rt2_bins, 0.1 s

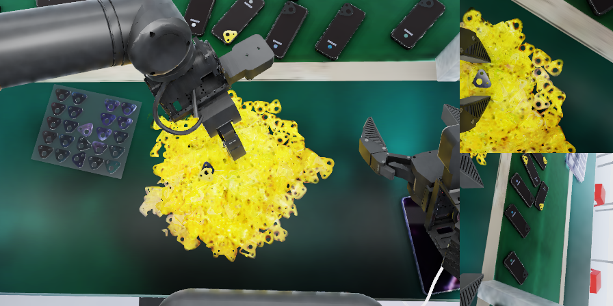R 372 -225 139, 80 14 -58, 18 -98 0, 108. L 355 46 27, -12 -12 -99, -85 -51 17, 47. Camera 153 3 870, 20 5 -98, 1 -100 -4

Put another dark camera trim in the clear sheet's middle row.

0 128 128 128 128 128 128 0 128 128 128 128 127 128 150
